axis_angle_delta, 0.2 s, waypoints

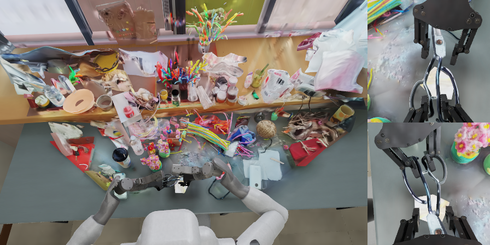R 329 -24 181, 6 58 -81, 100 -10 1, 40. L 326 51 171, 20 -74 -64, -97 -25 -2, 19. Camera 73 -28 1323, 46 -2 -89, -5 -100 0

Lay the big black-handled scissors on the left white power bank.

right position: 0.0 -0.4 0.4; rotation: -0.62 0.48 -0.62 0.5; gripper: 4.0
left position: -0.2 0.2 -0.2; rotation: -0.17 -0.46 0.87 0.7; gripper: 0.0
